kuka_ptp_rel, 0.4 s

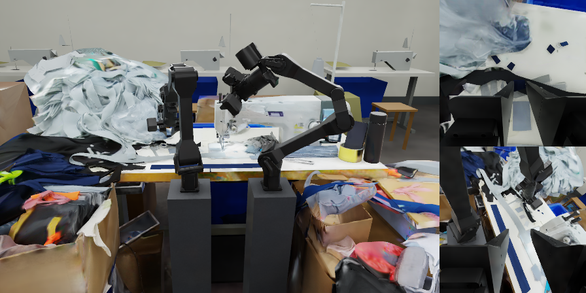R joints 71 35 59 -63 15 -11, 103 18 265, 49 62 -61, 87 -39 30, 34. L joints 16 94 55 -18 0 3, 382 247 61, 53 15 -84, 23 -97 -2, 16. Camera -944 91 525, 93 -5 -37, -5 -100 1

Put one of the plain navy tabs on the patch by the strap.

R: GRIP(33.5)
L: PTP_REL {A1 0.81, A2 -10.39, A3 -10.46, A4 -2.47, A5 2.61, A6 3.26}
L: GRIP(1.0)
